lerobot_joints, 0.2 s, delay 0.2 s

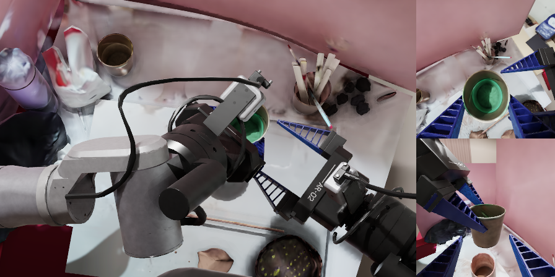R joints -6 -40 27 -95 38 -38 -25, 365 -50 265, 47 88 0, 88 -47 0, 76. L joints -46 35 -50 -127 24 84 44, 383 -13 283, 55 -37 -74, -56 -83 0, 61. Camera 127 0 1230, 24 4 -97, 15 -99 0
{"right_j1.pos": -5.8, "right_j2.pos": -39.8, "right_j3.pos": 27.2, "right_j4.pos": -94.8, "right_j5.pos": 38.4, "right_j6.pos": -37.9, "right_j7.pos": -24.7, "right_grip.pos": 73, "left_j1.pos": -45.9, "left_j2.pos": 35.4, "left_j3.pos": -49.8, "left_j4.pos": -127.2, "left_j5.pos": 24.4, "left_j6.pos": 83.6, "left_j7.pos": 44.3, "left_grip.pos": 59}

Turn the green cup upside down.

{"right_j1.pos": -8.6, "right_j2.pos": -38.1, "right_j3.pos": 29.4, "right_j4.pos": -94.0, "right_j5.pos": 39.7, "right_j6.pos": -35.2, "right_j7.pos": -23.6, "right_grip.pos": 74, "left_j1.pos": -45.9, "left_j2.pos": 35.4, "left_j3.pos": -49.8, "left_j4.pos": -127.2, "left_j5.pos": 24.4, "left_j6.pos": 83.6, "left_j7.pos": 44.3, "left_grip.pos": 57}
